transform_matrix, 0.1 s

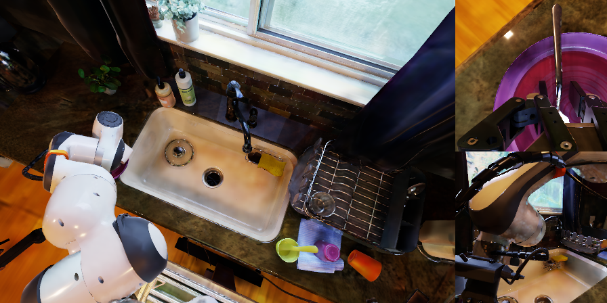R 316 617 24, -38 36 -85, 69 72 0, 31. Camera 306 55 912, 31 13 -94, 41 -91 1
matrix: -0.614 0.689 -0.384 0.316 0.587 0.724 0.362 0.617 0.528 -0.003 -0.849 0.024; gripper: 0.031

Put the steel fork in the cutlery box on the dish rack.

matrix: -0.614 0.690 -0.384 0.316 0.587 0.724 0.362 0.617 0.528 -0.003 -0.849 0.024; gripper: 0.027
